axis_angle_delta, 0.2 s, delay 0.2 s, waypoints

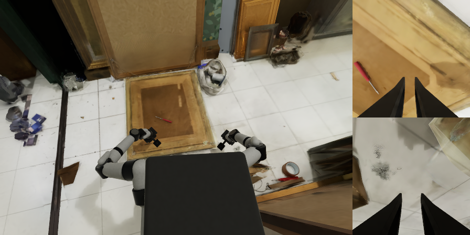R 415 -386 119, 19 -21 -96, 75 67 0, 27. L 452 175 141, 16 -20 -97, -62 74 -26, 14. Camera -147 19 1417, 51 -2 -86, -5 -100 -1

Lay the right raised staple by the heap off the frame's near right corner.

right position: -0.1 -0.1 -0.1; rotation: -0.10 0.95 -0.29 0.8; gripper: 2.8
left position: 0.1 2.4 0.8; rotation: 0.87 0.49 0.01 3.0; gripper: 1.5
